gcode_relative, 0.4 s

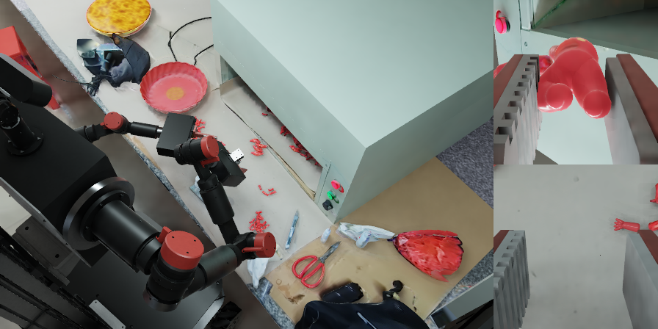R 414 -204 148, 59 -14 -80, -33 -94 -8, 27. L 430 -80 157, 46 -89 -3, 89 46 0, 18. Camera -122 -639 1248, 43 33 -84, 61 -79 0

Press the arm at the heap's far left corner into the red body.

T1 G91 G1 X-30.9 Y-74.9 Z-82.6 A-5.5 B-4.6 C-17.9 S27.3
T2 G91 G1 X0.0 Y0.0 Z0.0 A0.0 B0.0 C0.0 S12.6
